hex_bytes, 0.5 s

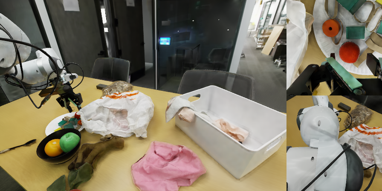R -415 438 676, 18 98 -3, -98 18 10, 58. Camera 510, -3 47 88, 100 5 0

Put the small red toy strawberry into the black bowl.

8047FF924800800800642
